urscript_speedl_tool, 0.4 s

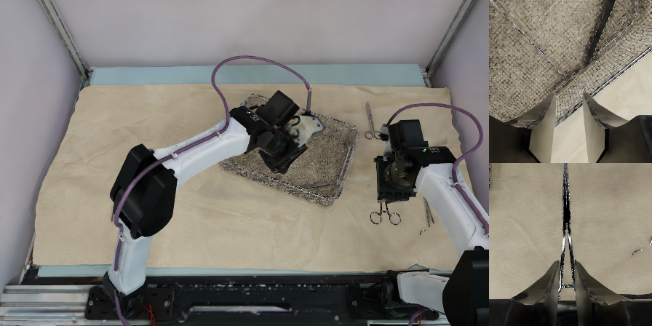R 330 833 404, 6 94 34, 100 -4 -5, 15. L 87 826 492, 49 84 21, 44 -3 -90, 25. Camera 934, -1 86 52, 100 1 0

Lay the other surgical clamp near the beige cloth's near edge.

speedl(in_tool([-0.054, 0.021, 0.108, 0.01, 0.00, -0.01]), a=5) # right
rq_move(255) # right
speedl(in_tool([0.105, 0.029, 0.088, -0.28, 0.01, 0.38]), a=5) # left
rq_move(161) # left
